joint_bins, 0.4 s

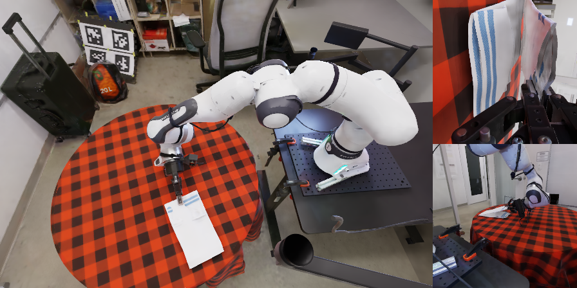R joints -8 70 -4 -69 67 90 -55, 648 130 74, -15 94 -30, -9 29 95, 8. Camera 528 390 896, -4 -53 -84, -100 8 0

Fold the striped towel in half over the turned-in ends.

129 128 127 127 129 128 127 0
